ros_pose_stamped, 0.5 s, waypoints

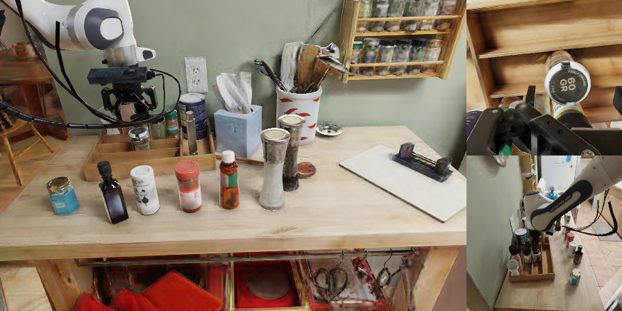R 498 261 126, 0 -1 -100, -77 64 0, 81. Camera 176 -568 494, 55 66 -50, 76 -65 -3
pose: {position: {x: 0.4976, y: 0.2605, z: 0.1257}, orientation: {x: 0.425, y: -0.905, z: 0.003, w: 0.001}}
gripper: {position: 0.0812}

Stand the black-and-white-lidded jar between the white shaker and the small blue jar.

pose: {position: {x: 0.5041, y: 0.2620, z: 0.0778}, orientation: {x: 0.424, y: -0.906, z: 0.002, w: 0.001}}
gripper: {position: 0.0819}
